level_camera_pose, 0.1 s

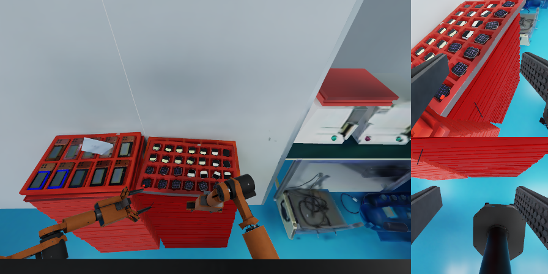R -19 800 345, -20 95 25, 98 21 1, 73. L -250 770 378, 59 56 57, 49 31 -81, 72. Base. Camera 926, 0 72 69, 100 0 0
R495700336480595525598521501073 L438692345559556557549531419072 B500500500

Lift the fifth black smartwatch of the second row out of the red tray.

B510499500
